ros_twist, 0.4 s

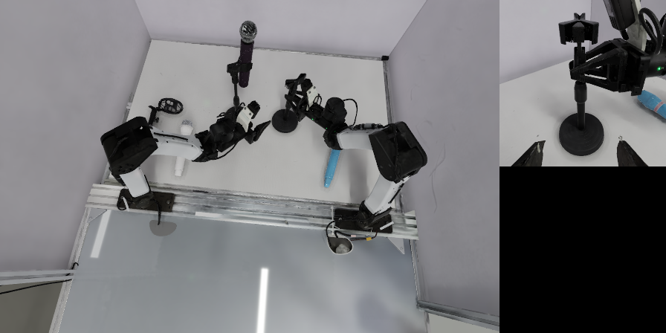R 401 -93 179, 61 79 -7, -79 62 0, 26. L 297 4 181, 70 -69 -16, -70 -71 0, 61. Camera -195 9 986, 35 2 -94, 9 -100 1

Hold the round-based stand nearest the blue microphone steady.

right_twist: {linear: {x: -0.001, y: -0.001, z: 0.001}, angular: {x: 0.00, y: 0.00, z: 0.00}}
right_gripper: {position: 0.000}
left_twist: {linear: {x: 0.000, y: 0.000, z: 0.000}, angular: {x: 0.00, y: 0.00, z: 0.00}}
left_gripper: {position: 0.060}
